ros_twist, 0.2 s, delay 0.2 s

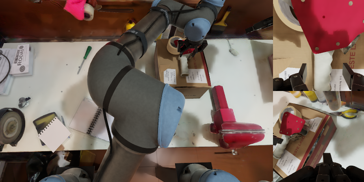R 638 -553 377, 29 49 -82, 47 -82 -33, 0. L 598 -288 250, -1 1 -100, -1 -100 -1, 61. Camera 82 6 890, 44 -3 -90, -3 -100 2

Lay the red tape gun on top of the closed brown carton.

right_twist: {linear: {x: 0.000, y: 0.000, z: 0.000}, angular: {x: 0.00, y: 0.00, z: 0.00}}
right_gripper: {position: 0.000}
left_twist: {linear: {x: 0.002, y: -0.002, z: 0.054}, angular: {x: 0.02, y: 0.01, z: 0.03}}
left_gripper: {position: 0.087}
